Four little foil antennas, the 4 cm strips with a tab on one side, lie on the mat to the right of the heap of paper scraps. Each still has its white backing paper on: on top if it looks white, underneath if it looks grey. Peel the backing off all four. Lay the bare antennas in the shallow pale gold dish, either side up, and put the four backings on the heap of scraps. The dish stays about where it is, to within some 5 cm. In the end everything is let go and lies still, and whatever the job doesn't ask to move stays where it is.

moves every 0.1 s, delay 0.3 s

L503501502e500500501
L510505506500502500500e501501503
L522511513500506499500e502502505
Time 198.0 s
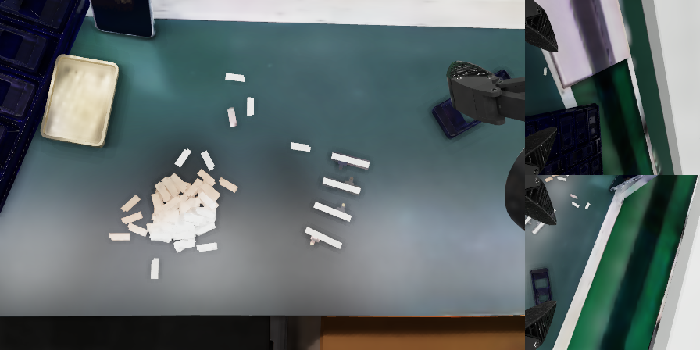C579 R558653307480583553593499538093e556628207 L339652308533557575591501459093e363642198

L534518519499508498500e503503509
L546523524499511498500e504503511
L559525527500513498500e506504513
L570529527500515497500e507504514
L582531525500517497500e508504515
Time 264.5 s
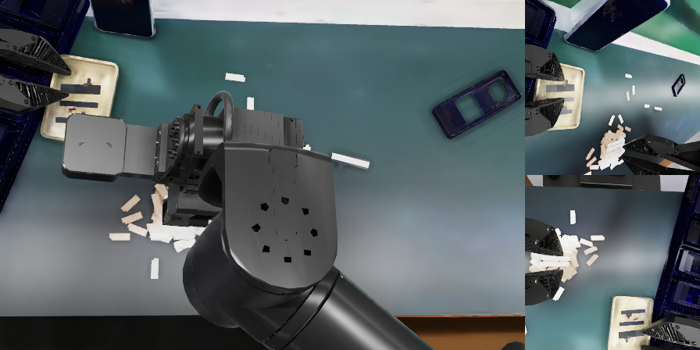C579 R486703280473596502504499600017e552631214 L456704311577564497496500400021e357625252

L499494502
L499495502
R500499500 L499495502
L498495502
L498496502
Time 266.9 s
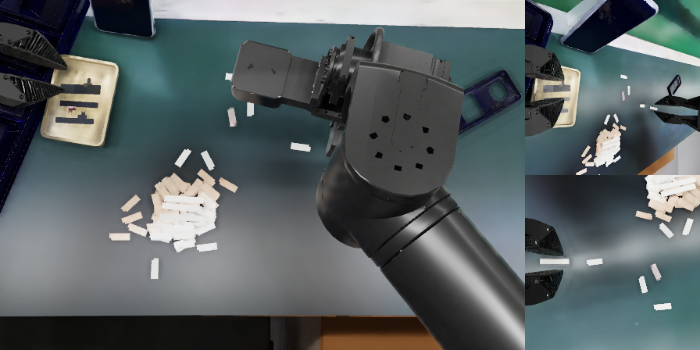C579 R534710294501600501524499597017e560623220 L456700311577564497496500400021e355624252

R500505499
R499504500
R499504499
R499504499
R499505499
R499505499
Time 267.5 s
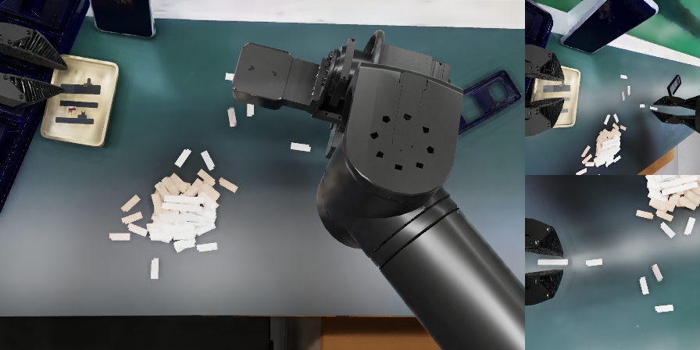C579 R534712293500600501524499597017e560623219 L456700311577564497496500400021e355624252

R499503499
hold
R499501499500500500495
R499501499500500500495
R500500500500500500492
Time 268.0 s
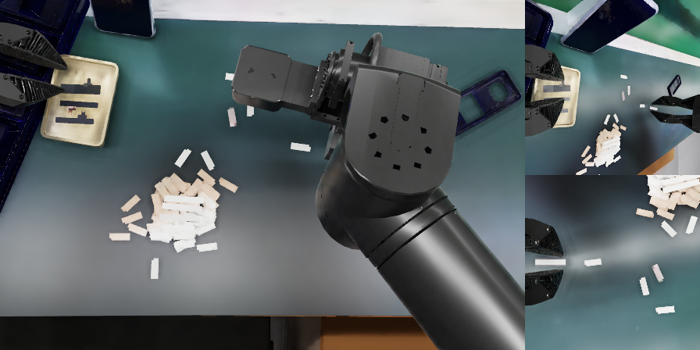C579 R534713293500600501524499597017e559624219 L456700311577564497496500400021e355624252

R500500500500500500493
R500500500500500500494
R500500500500500500495
R500500500500500500495
R500500500500500500495
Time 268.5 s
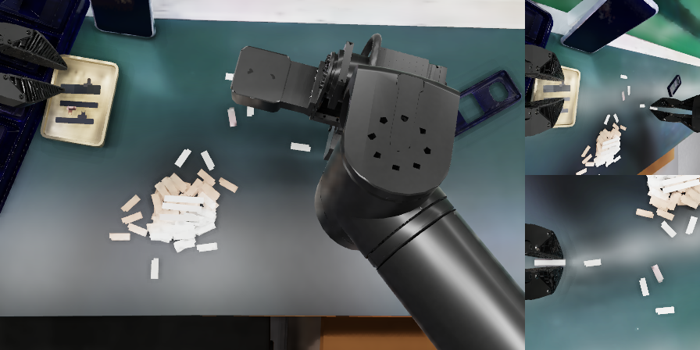C579 R534713293500600501524499597006e559624219 L456700311577564497496500400021e355624252

hold
R500500500500500500505
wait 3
R499496499502498508500 L500494499
R497491497504495515500 L501488498
R505492497503498509500 L502490500
R503496496501500504500 L505497496
R495498494501498505500 L508502491500499499500
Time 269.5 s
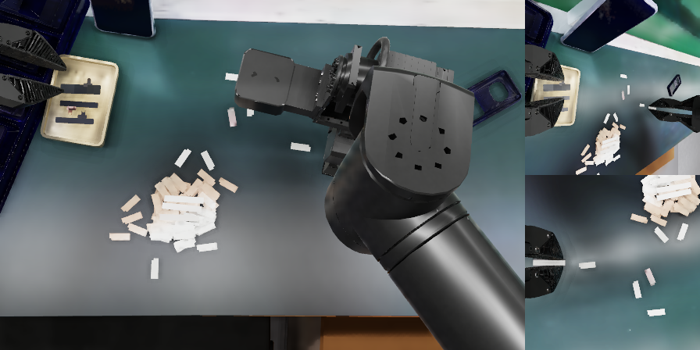C579 R532712293489599503520499598006e561622217 L456698310576564497496500400021e354623252

R495498494501498506500 L511502487
R496498494501499506500 L510503486499500499500
R496498494501499505500 L511503487
R497498493501498505500 L511504486500501499500
R497498495501498504500 L510502488
